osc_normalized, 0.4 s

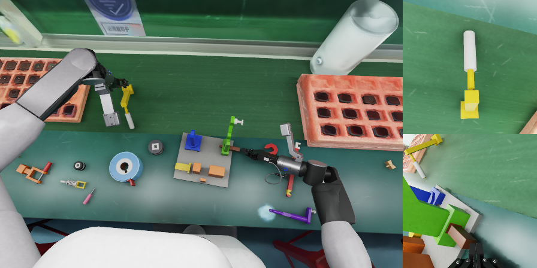R 363 -192 26, 36 82 -44, 35 -55 -75, 0. L 562 302 139, 36 12 -93, -26 97 2, 44. Camera 142 -32 841, 33 1 -94, 4 -100 0

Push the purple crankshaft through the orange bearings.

[0.000, 0.000, 0.000, 0.000, 0.000, 0.000, 1.00, 0.001, -0.005, 0.020, -0.001, -0.007, 0.000, -0.14]
